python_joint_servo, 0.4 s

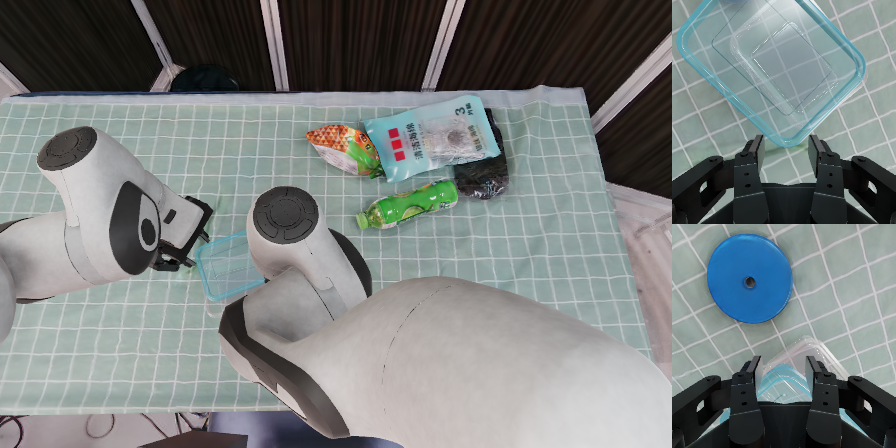R joints 19 9 22 -142 0 157 105, 378 91 109, 6 13 -99, -94 35 -1, 40. L joints -4 -2 7 -153 -15 148 81, 410 253 108, -3 -15 -99, -94 34 -2, 40. Camera 192 -10 842, 37 1 -93, 8 -100 2
right.servo_j([0.333, 0.154, 0.379, -2.476, 0.003, 2.749, 1.841])
right.gripper.move(0.040)
left.servo_j([-0.069, -0.035, 0.117, -2.662, -0.269, 2.577, 1.411])
left.gripper.move(0.040)

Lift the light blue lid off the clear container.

right.servo_j([0.268, 0.307, 0.371, -2.260, -0.005, 2.662, 1.611])
left.servo_j([-0.067, 0.077, 0.118, -2.520, -0.284, 2.538, 1.280])
